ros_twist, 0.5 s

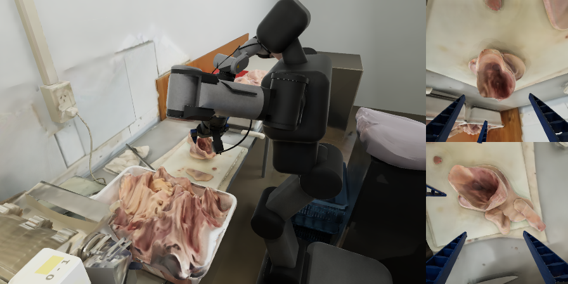R 352 -95 115, 15 29 -94, 97 -22 9, 91. L 324 30 103, 34 -36 -87, 72 69 0, 100. Camera -89 910 677, 34 -78 -52, -92 -40 0

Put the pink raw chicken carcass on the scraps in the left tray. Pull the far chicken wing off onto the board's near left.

right_twist: {linear: {x: 0.006, y: -0.002, z: -0.049}, angular: {x: 0.08, y: 0.08, z: -0.26}}
right_gripper: {position: 0.091}
left_twist: {linear: {x: 0.018, y: -0.025, z: -0.040}, angular: {x: 0.00, y: 0.00, z: 0.00}}
left_gripper: {position: 0.101}
